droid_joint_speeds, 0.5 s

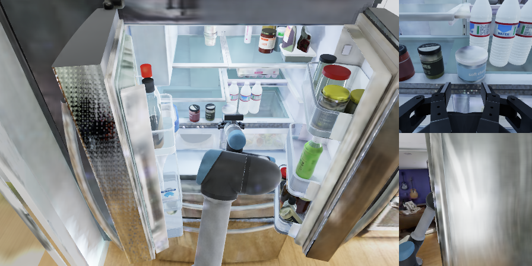R joints -195 -58 97 -197 -76 -6, 814 -15 280, 93 1 -37, 1 -100 0, 45. Camera -268 146 1106, 77 0 -64, 0 -100 0

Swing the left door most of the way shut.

[0.07, -0.50, 0.82, -0.26, -0.24, 0.07, 0.47]
